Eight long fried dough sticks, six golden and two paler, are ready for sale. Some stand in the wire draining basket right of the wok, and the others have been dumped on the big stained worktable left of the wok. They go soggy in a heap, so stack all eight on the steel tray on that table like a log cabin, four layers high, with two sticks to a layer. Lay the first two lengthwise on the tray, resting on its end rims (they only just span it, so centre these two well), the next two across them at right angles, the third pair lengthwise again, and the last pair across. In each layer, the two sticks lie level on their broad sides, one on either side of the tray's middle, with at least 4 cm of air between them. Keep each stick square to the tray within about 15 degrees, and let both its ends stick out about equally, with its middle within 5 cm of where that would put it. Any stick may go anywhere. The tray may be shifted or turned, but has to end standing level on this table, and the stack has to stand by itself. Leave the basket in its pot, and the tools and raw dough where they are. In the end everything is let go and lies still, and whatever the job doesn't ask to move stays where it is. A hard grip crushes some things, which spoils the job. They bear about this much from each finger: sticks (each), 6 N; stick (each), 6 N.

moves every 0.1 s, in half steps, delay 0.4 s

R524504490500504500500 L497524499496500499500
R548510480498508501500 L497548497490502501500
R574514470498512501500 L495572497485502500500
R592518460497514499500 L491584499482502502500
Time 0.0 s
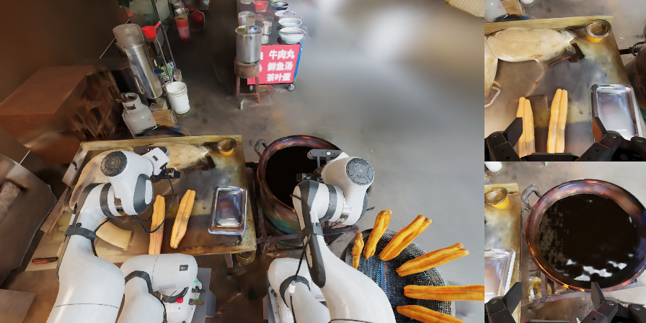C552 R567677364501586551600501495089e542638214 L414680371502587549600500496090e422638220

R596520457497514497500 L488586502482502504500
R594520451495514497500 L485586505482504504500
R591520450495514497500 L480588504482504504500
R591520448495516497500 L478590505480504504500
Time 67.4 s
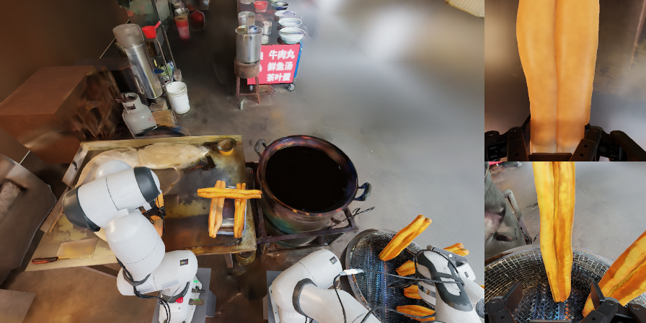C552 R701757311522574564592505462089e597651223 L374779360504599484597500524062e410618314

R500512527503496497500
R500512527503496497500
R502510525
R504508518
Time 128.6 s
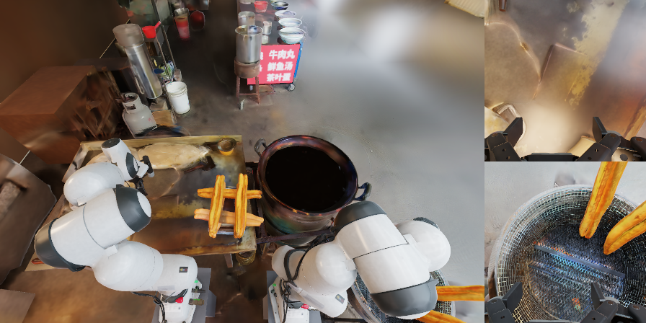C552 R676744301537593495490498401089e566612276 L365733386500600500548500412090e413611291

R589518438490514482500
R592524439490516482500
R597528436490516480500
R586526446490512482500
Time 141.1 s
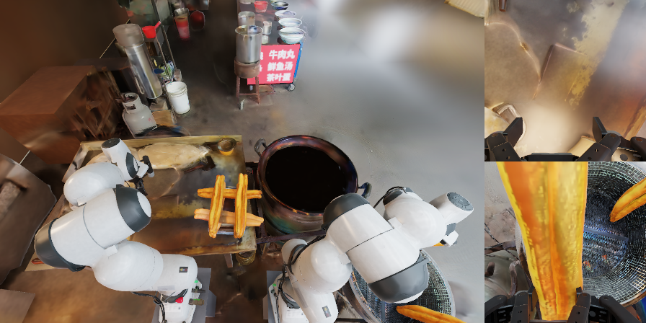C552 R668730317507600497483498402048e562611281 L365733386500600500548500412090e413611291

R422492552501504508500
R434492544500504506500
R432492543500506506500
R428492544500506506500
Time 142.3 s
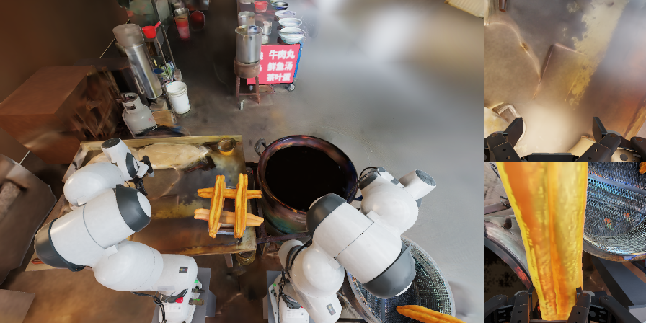C552 R638729341491600500486499401048e554610282 L365733386500600500548500412090e413611291

R420494538500506506500
R432494530499506504500
R430494531499506504500
R426494532499508504500
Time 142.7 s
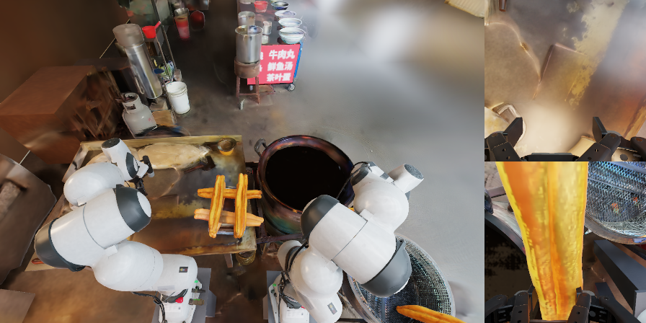C552 R628729349486599501487499401048e551610281 L365733386500600500548500412090e413611291

R419492534499508504500
R433492526499506503500
R428492525499506503500
R426494525499506503500
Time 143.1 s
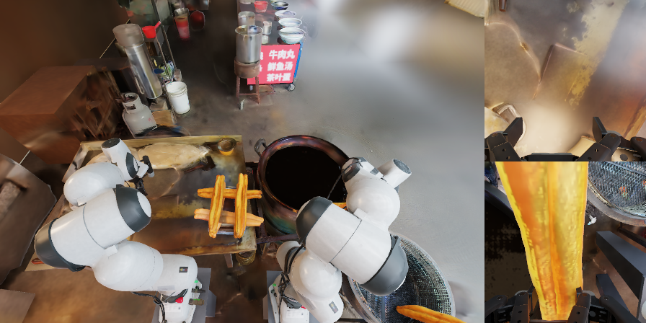C552 R617729355481598502488499401048e549610281 L365733386500600500548500412090e413611291

R417494530499506504500
R431494522499506503500
R429494522499506503500
R425494522499508503500
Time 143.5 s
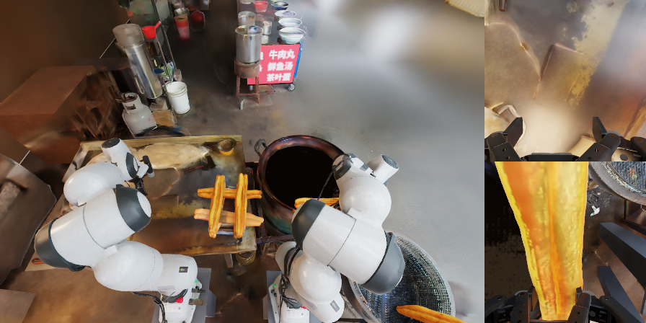C552 R606729361478597502488499401048e547610281 L365733386500600500548500412090e413611291

R417494524499508504500
R430494518499508503500
R428494517498506501500
R426494517498506501500
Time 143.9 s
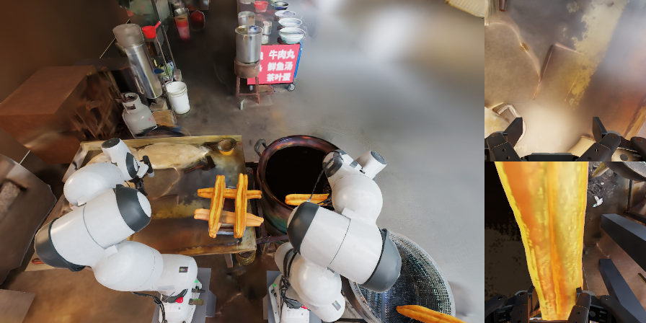C552 R594729367474597502490499401048e545610280 L365733386500600500548500412090e413611291

R417494522499506503500
R431494515498508501500
R430494516498508501500
R427496515498508501500
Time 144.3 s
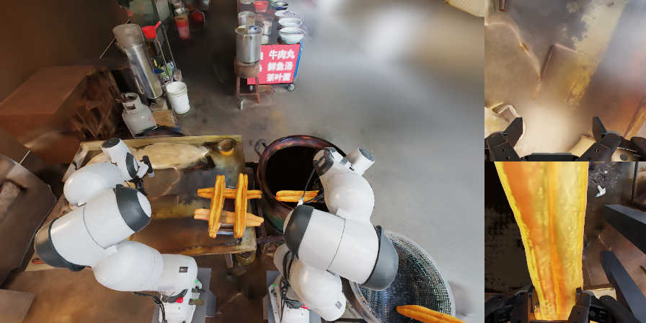C552 R583728372470595502490499400048e543610280 L365733386500600500548500412090e413611291

R418496518500506500500
R433496513499506498500
R431498514499508498500
R430498516499508498500
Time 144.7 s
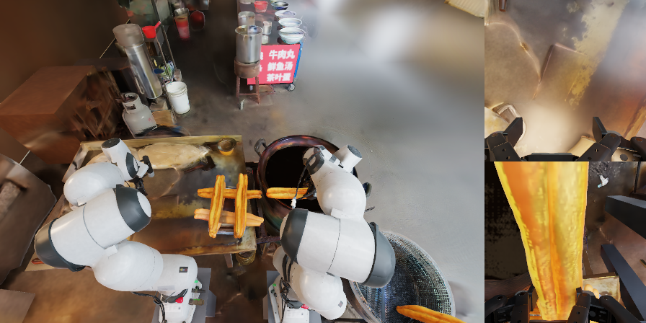C552 R571728376467594502491499400048e542610280 L365733386500600500548500412090e413611291

R422498518502508499500
R438500516501508497500
R436500516501508496500
R432500517501508496500
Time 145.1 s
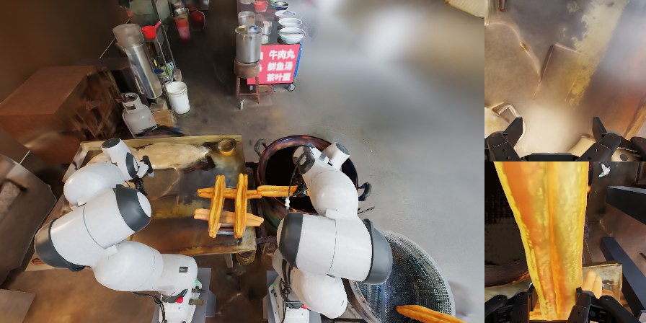C552 R558728379464593501492498400048e540611279 L365733386500600500548500412090e413611291

R423500520501508497500
R436502518503508497500
R435502519503508497500
R431502520501510497500
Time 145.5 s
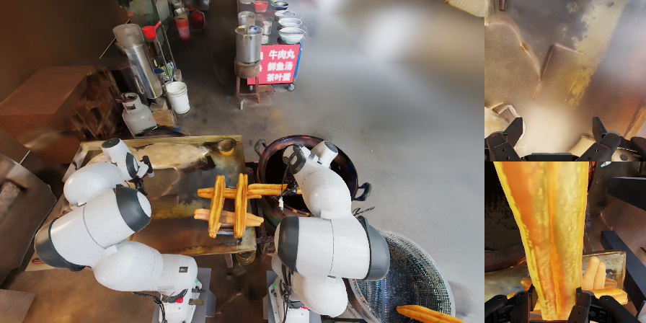C552 R546728381462593500493498400048e539611279 L365733386500600500548500412090e413611291

R423502520502510499500
R435504521501508497500
R434504523500508500500
R429504527500508500500
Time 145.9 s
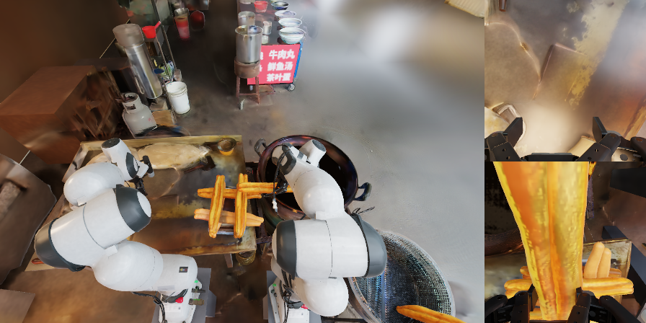C552 R534728384461592501494498400048e538611278 L365733386500600500548500412090e413611291

R418504532501508502500
R429504533501508502500
R423504535499506504500
R420504538499506504500
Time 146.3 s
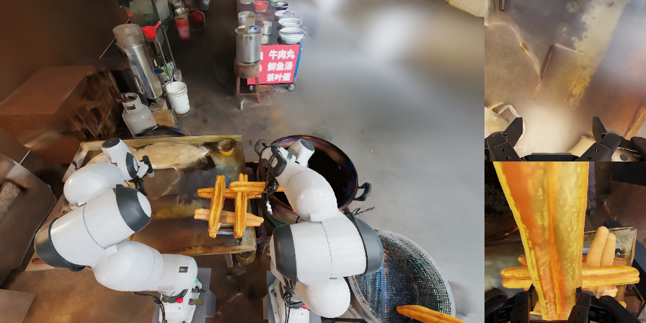C552 R522728385461592501494499400048e536611278 L365733386500600500548500412090e413611291

R412504540499508504500
R424504539499508504500
R420508538499508504500
R418512539500508506500
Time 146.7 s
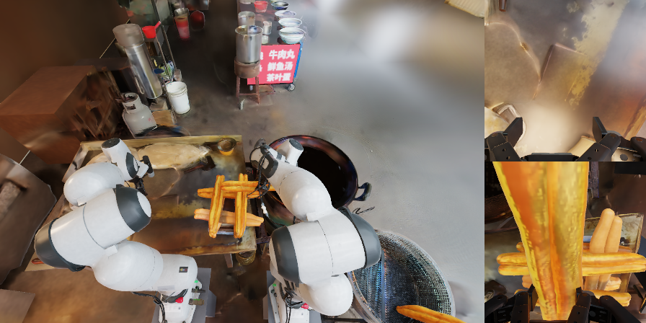C552 R511728386460592501495499400048e536611279 L365733386500600500548500412090e413611291

R408516542500506506500
R422514537500506506500
R422526537499506504500
R424538537499508504500
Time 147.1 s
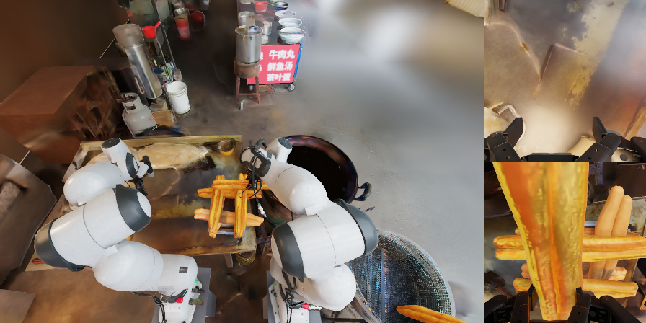C552 R499729389459591501496499400048e537611283 L365733386500600500548500412090e413611291

R420548538499506504500
R435544533499506503500
R455554529
R475558527
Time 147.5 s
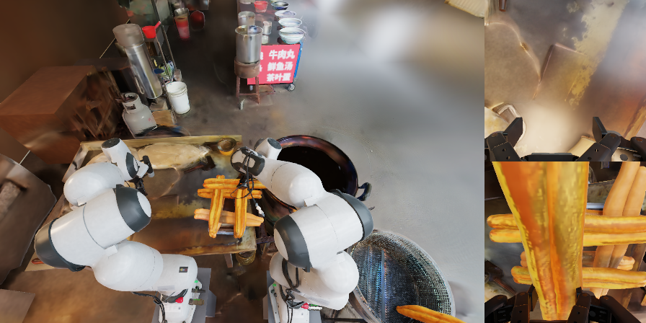C552 R487731392456590502496500400048e539612290 L365733386500600500548500412090e413611291

R487560525
R490556522
R492548521
R494540521
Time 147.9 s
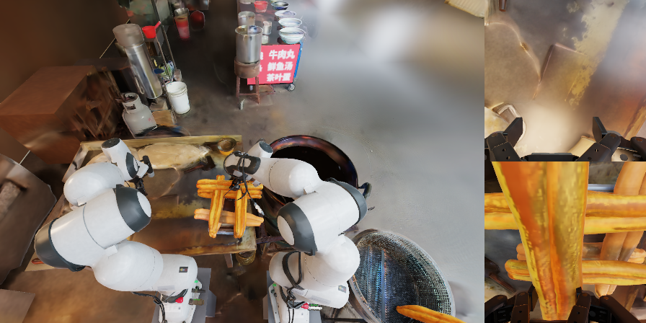C552 R478737393454589502495499400048e542614299 L365733386500600500548500412090e413611291

R496532520
R498526520
R500524519
R500524519
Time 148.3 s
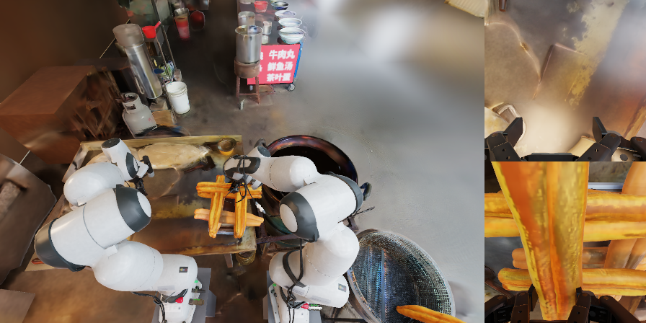C552 R477745394453589501495499400048e544616306 L365733386500600500548500412090e413611291

R500526519
R500524519
R499520517
R499514517
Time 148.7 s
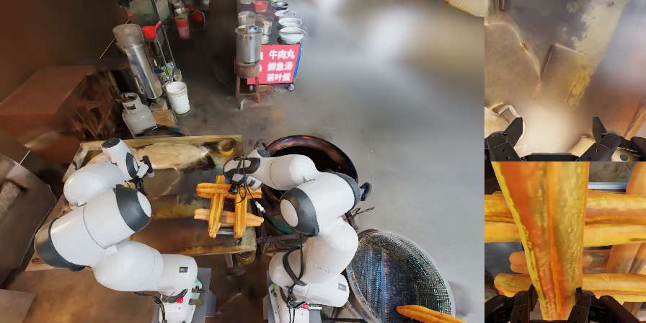C552 R476748394453588501495498400048e545617309 L365733386500600500548500412090e413611291

R502510518
R502508518
R502508518
R499508515
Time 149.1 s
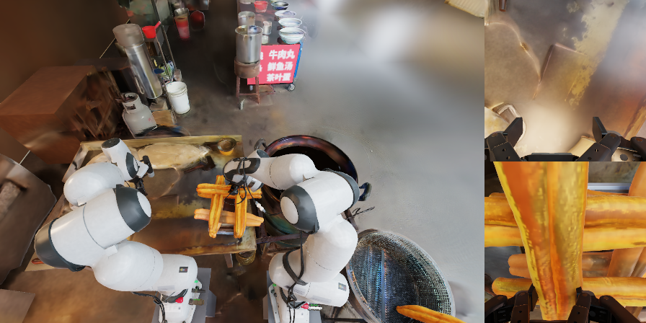C552 R476750394453588501494498400048e545618311 L365733386500600500548500412090e413611291

R497506509
R499504504
hold
hold
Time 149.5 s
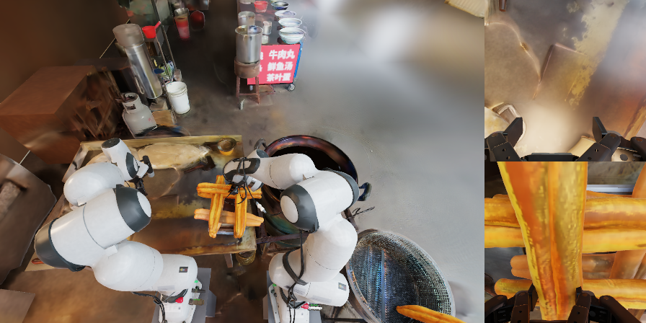C552 R477751395455589502494499400048e545619312 L365733386500600500548500412090e413611291

hold
hold
R502500499500500500540
R502500499500500500540
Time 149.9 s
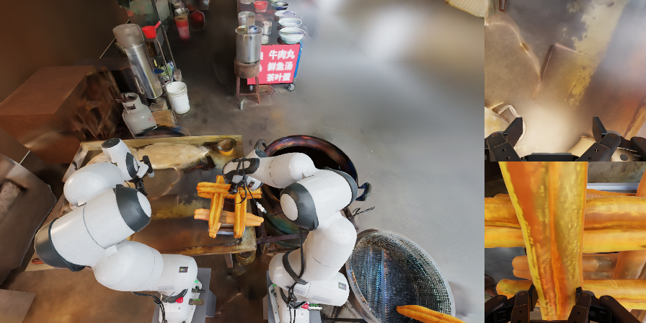C552 R476751396455589502493499400048e546619313 L365733386500600500548500412090e413611291

R502500499500500500540
R501500497500498500527
R499500498500498500514
hold
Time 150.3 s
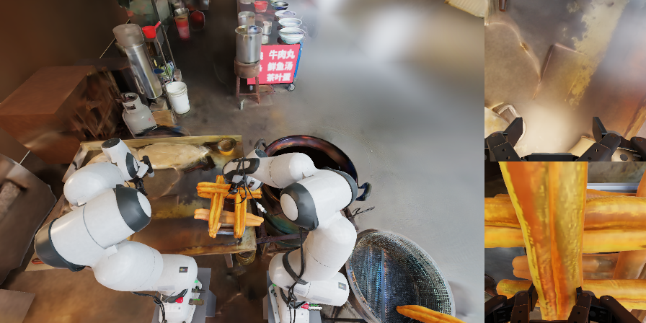C552 R476751397455589502493499400055e546619313 L365733386500600500548500412090e413611291

hold
hold
hold
hold
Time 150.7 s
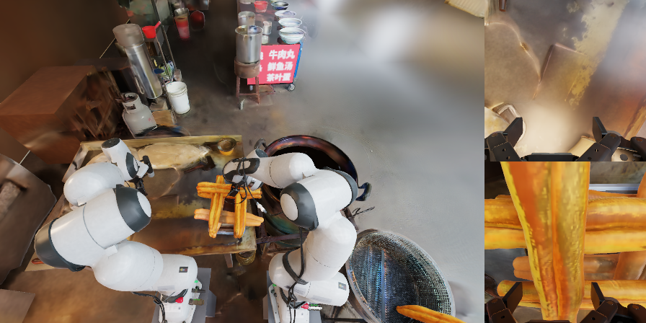C552 R476751397455589503493499400089e546619313 L365733386500600500548500412090e413611291

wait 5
R499474498
R499448498
R513412496499500498500
R532382494499504496500
R563388486500508494500
R585408477499514490500
R600432470499516490500
R580460468498516492500
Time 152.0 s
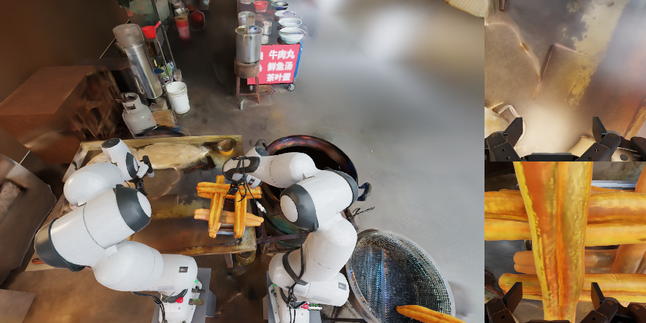C552 R476747397454589501495498400089e545618310 L365733386500600500548500412090e413611291

R582474468498516494500
R584482467498516494500
R592482467496516495500
R577482471499514496500
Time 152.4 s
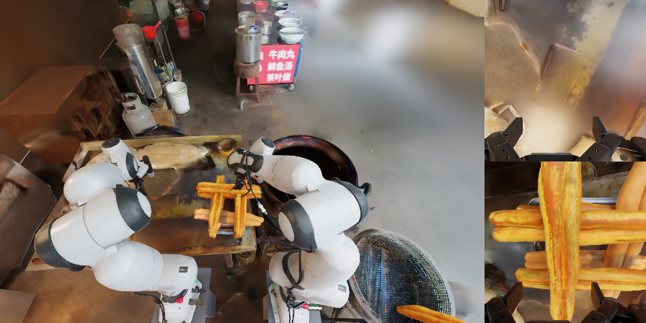C552 R486735397459591501493498400089e542614298 L365733386500600500548500412090e413611291

R581482470500512494500
R585482469500510494500
R594484466499510492500
R581486470500508494500
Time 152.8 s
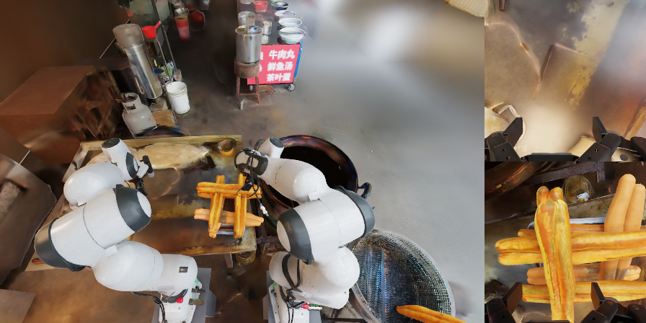C552 R498734394463593501487496401089e541612291 L365733386500600500548500412090e413611291

R587488470501508491500
R591490469501508489500
R600490466500508487500
R583490470501508489500
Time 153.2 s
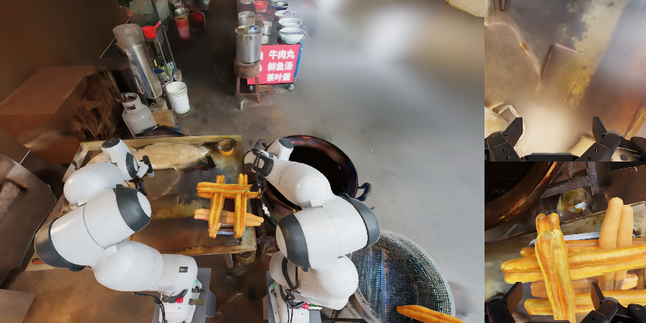C552 R509733391465594502482495402089e540611287 L365733386500600500548500412090e413611291

R585488469501508489500
R588490468501508489500
R598490465498508488500
R583488470499506490500
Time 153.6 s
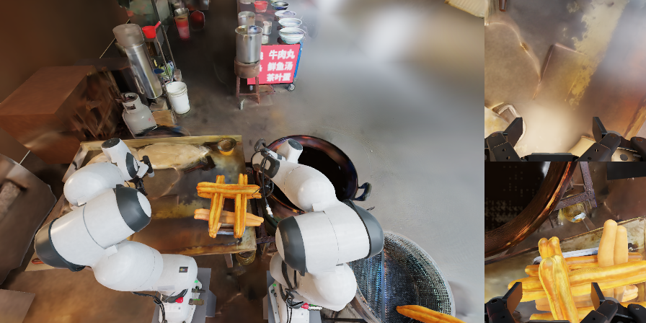C552 R522733389469595502477495403089e540611284 L365733386500600500548500412090e413611291

R585488469499506492500
R586488468499508492500
R595490463501508489500
R580490466501506489500
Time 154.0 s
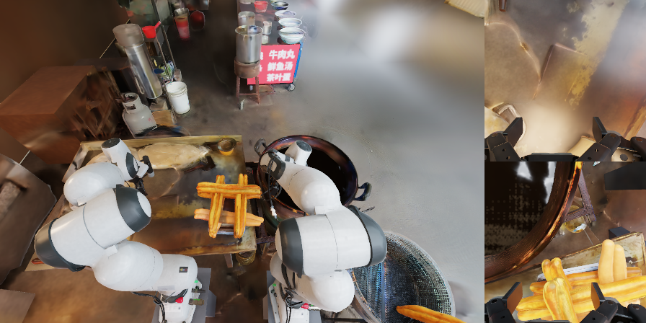C552 R534734387474596502473495404089e540611281 L365733386500600500548500412090e413611291

R579490464499506490500
R582490461499506490500
R590490461499508490500
R576488463499508492500
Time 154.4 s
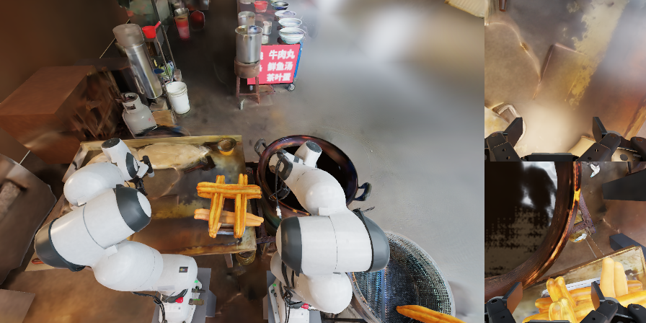C552 R546734384477597502469495405089e540611280 L365733386500600500548500412090e413611291

R578488461499508492500
R579490458499508490500
R589490455498508488500
R571490459499506490500
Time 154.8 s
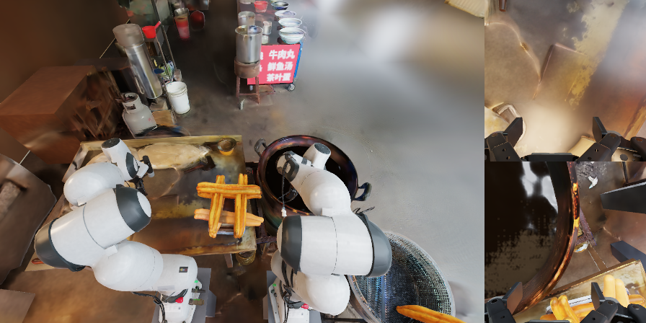C552 R558735381482598501465495406089e541611280 L365733386500600500548500412090e413611291

R573490458499506490500
R576490455499508490500
R585490450498508488500
R570490455499508490500
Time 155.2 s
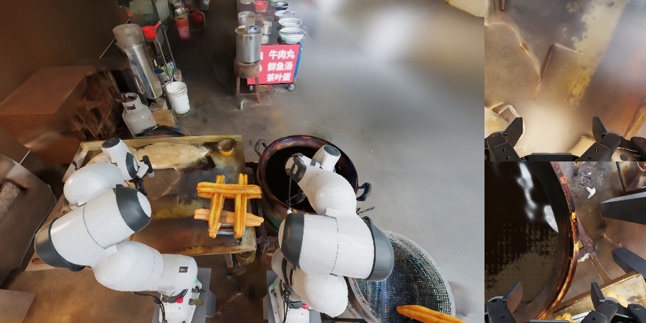C552 R570735378486599500461495408089e541610280 L365733386500600500548500412090e413611291

R569490453499508490500
R572492450499508490500
R581492445498508488500
R567492454499508490500
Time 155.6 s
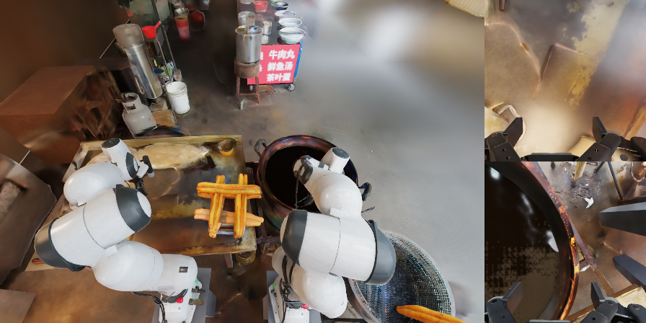C552 R582736373490599499457494410089e542610280 L365733386500600500548500412090e413611291

R566492452501508489500
R570494450501508489500
R579496444498508488500
R565496452501508489500
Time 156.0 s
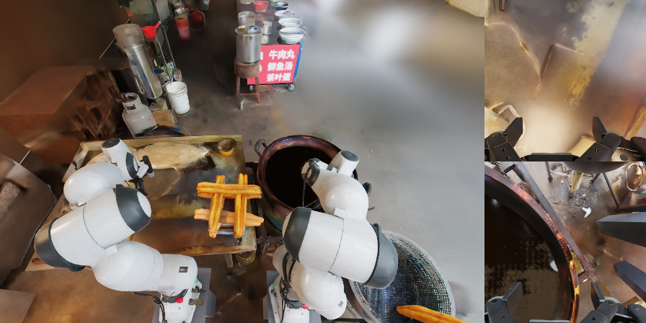C552 R593736367494600496453494412089e543610280 L365733386500600500548500412090e413611291

R565496452501508489500
R568498449500508487500
R574500443498508486500
R561500453499508490500
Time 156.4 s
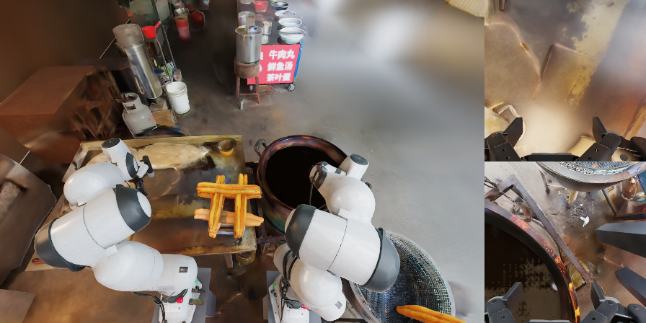C552 R603737360497600494449493414089e544610280 L365733386500600500548500412090e413611291

R562500451499508490500
R563502448499508490500
R572506442498510488500
R558506452499510490500
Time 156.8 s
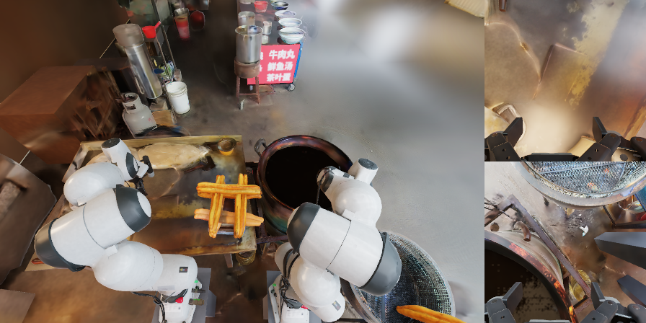C552 R613737353502600492446494416089e545610280 L365733386500600500548500412090e413611291

R558510450499510490500
R560510450497510490500
R567512441496512489500
R556510453499512492500
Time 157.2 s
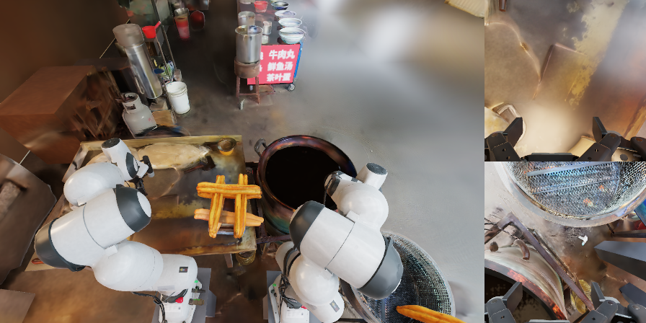C552 R623737345506599489443494418089e546610279 L365733386500600500548500412090e413611291

R556512451499512492500
R558512446497512490500
R565510440496512489500
R554510451497510490500
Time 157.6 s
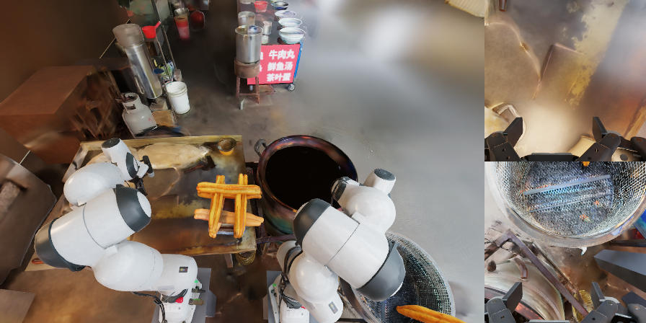C552 R632738337509599486440494421089e547610280 L365733386500600500548500412090e413611291

R553510450498512492500
R556510445497512490500
R564508438497512490500
R553506450499510492500
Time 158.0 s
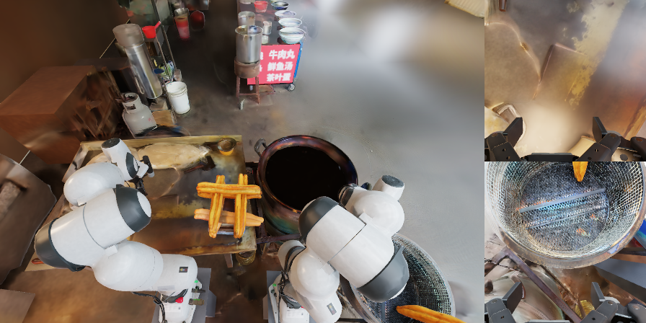C552 R640739328513598482436494423089e550610280 L365733386500600500548500412090e413611291

R555508449498512492500
R558508446497512490500
R564508438496512489500
R555508449497510490500
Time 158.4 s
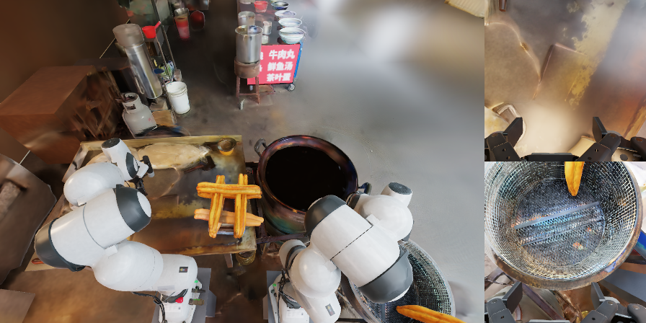C552 R648740318515596478433494426089e553610280 L365733386500600500548500412090e413611291

R556510446497512490500
R558508444497512490500
R564510438497512490500
R555508449499510492500
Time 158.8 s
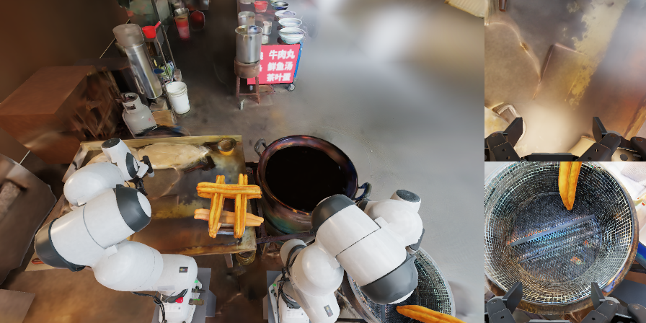C552 R655741308518595475430494429089e556611280 L365733386500600500548500412090e413611291

R556510446499510490500
R560510443497512490500
R564512436496512489500
R555510449497510490500
